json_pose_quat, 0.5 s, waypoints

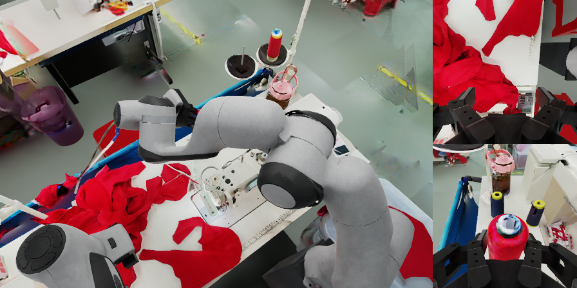R 630 -194 213, -8 -79 -60, -100 8 4, 46. L 324 265 297, -3 1 -100, -100 0 3, 85. Camera 143 91 1037, 40 -28 -88, -57 -82 0
{"right": {"position": [0.630, -0.194, 0.213], "rotation": [0.337, 0.615, -0.651, 0.290], "gripper": 0.046}, "left": {"position": [0.324, 0.265, 0.297], "rotation": [0.007, 0.709, -0.705, -0.015], "gripper": 0.085}}

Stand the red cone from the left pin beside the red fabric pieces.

{"right": {"position": [0.626, -0.139, 0.102], "rotation": [0.342, 0.584, -0.672, 0.299], "gripper": 0.005}}
